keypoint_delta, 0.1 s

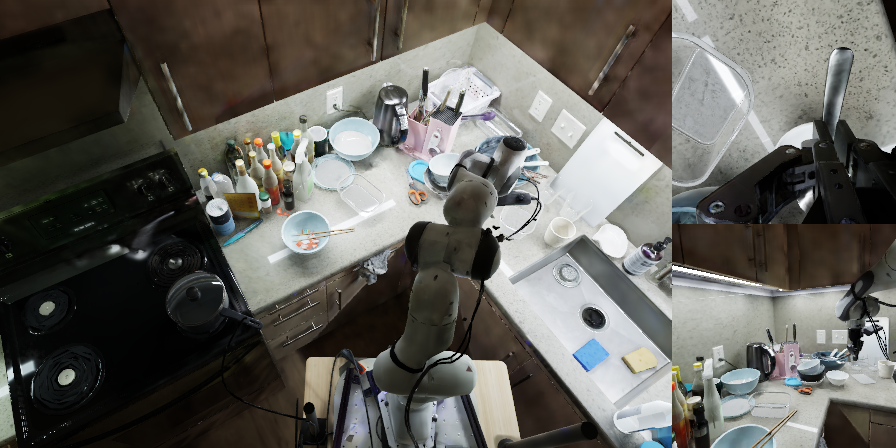R 545 1274 870, 8 100 3, -100 8 -4, 11. Camera 1456, 0 85 53, 100 0 0

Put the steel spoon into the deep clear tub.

R546502493498498474521498480
